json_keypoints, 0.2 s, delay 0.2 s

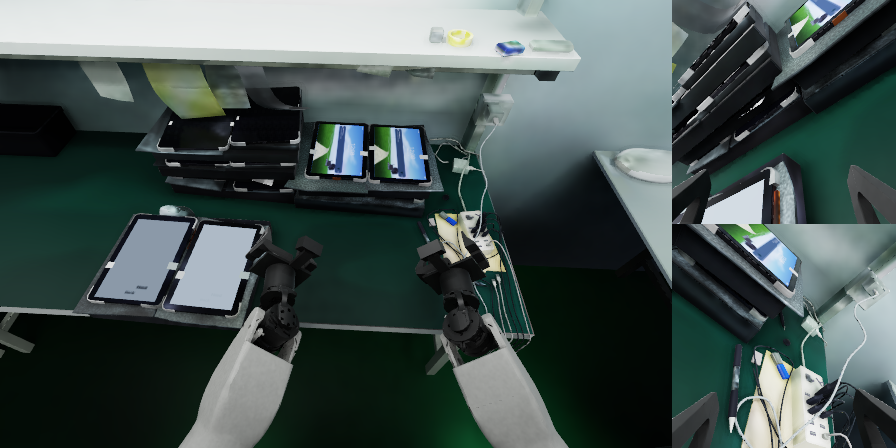R 565 -183 131, 98 -6 -20, 8 -77 64, 84. L 571 166 134, 98 4 -19, -9 -75 -65, 84. Base. Head 0 52. Camera 161 59 723, 61 -1 -79, 0 -100 1
{"right": {"points": [447.5, -175.5, 154.7, 560.4, -142.8, 97.5, 569.1, -222.7, 163.6]}, "left": {"points": [453.0, 161.4, 157.0, 565.8, 127.2, 100.2, 575.6, 205.8, 167.9]}, "base": [0.0, 0.0, 0.000], "head": [0.000, 0.915]}

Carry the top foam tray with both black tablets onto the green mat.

{"right": {"points": [482.7, -161.6, 149.3, 597.9, -137.4, 92.4, 604.5, -203.3, 172.5]}, "left": {"points": [490.6, 145.1, 149.9, 605.4, 120.0, 95.5, 613.3, 180.6, 171.1]}, "base": [-0.1, 0.0, 0.000]}
